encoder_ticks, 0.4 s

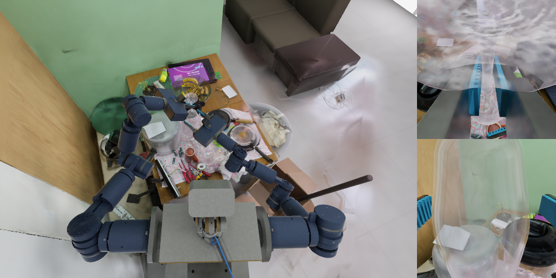R joints 139 -99 28 75 -11 -24 -131, 559 69 379, 67 74 0, 74 -67 -1, 92. L joints -153 -107 113 -91 -35 98 3, 557 69 475, 42 -69 -59, -85 -52 0, 10. Camera -85 18 1288, 49 -3 -87, -2 -100 2
3632,920,2369,2906,1925,1772,558,92,305,830,3338,1017,1652,3159,2084,10

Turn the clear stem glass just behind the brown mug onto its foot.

3637,923,2364,2908,1928,1766,557,51,305,830,3338,1018,1652,3160,2084,0
